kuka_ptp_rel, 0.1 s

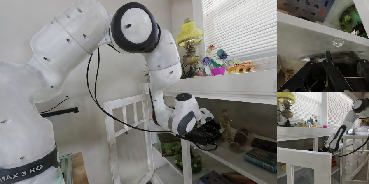R joints -29 53 19 -109 -22 192 -11, 712 -70 -359, 55 13 -83, -22 98 1, 38. Camera 108 -422 -7, 52 85 -7, 85 -53 -9

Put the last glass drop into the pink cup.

PTP_REL {A1 0.14, A2 0.33, A3 -0.13, A4 0.21, A5 0.04, A6 0.16, A7 -0.06}
GRIP(37.4)
